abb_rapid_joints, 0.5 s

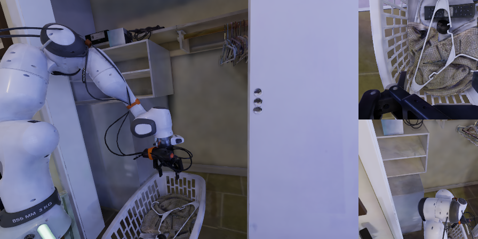R joints 38 24 -47 -142 38 154 -62, 448 -118 435, -2 -2 -100, -37 93 -1, 88. Camera 81 -621 849, 67 71 -21, 71 -70 -10
MoveAbsJ [38.1,24.4,-46.6,-141.6,37.8,153.8,-61.9], vmax, fine, tool0;
g_MoveTo 87.6;

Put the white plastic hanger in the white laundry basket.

MoveAbsJ [39.5,22.2,-47.2,-142.6,37.5,153.8,-61.5], vmax, fine, tool0;
